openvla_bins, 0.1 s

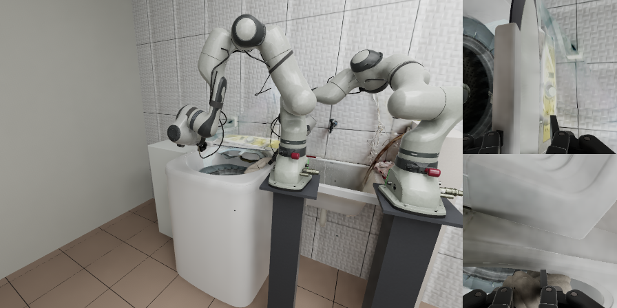R 241 49 1326, -59 72 37, -22 30 -93, 23. L -131 -80 1216, 30 0 96, 15 -99 -4, 44. Camera 513, -1 -95 -31

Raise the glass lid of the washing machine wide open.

128 128 128 128 128 128 0 131 113 128 124 126 130 127
